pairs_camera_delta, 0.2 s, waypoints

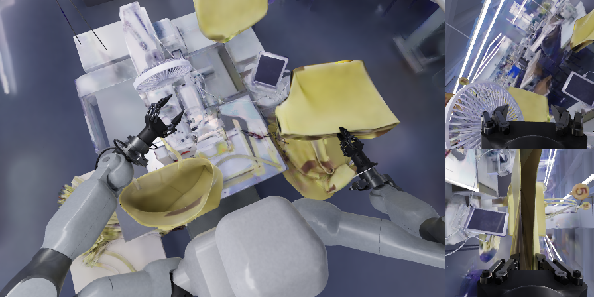R 459 -82 972, -40 -85 34, -2 -37 -93, 25. L -154 -146 815, 56 -75 36, 39 62 68, 74. Camera 1594, 0 -26 -97

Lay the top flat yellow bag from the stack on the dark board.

R: position x=-26 y=-7 z=-25 rotation rx=+1.6 ry=-0.4 rz=-5.1 grip=-25 | L: position x=+20 y=-9 z=+1 rotation rx=+3.6 ry=-1.1 rz=+3.9 grip=+1
